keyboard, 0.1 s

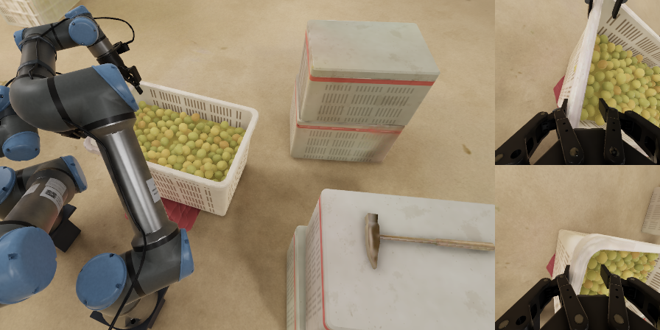R -439 786 889, 38 90 -21, 92 -40 -6, 57. L -509 785 676, 39 85 35, 92 -40 -5, 57. Camera 1073, 0 82 57, 100 0 0

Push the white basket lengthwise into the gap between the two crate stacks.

R> x1 L> x1
